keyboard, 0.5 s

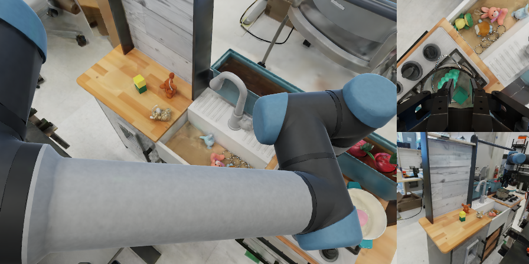R 245 584 206, -1 100 1, -17 -1 99, 26. Camera 741, 1 89 45, 100 -1 0

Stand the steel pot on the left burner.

-
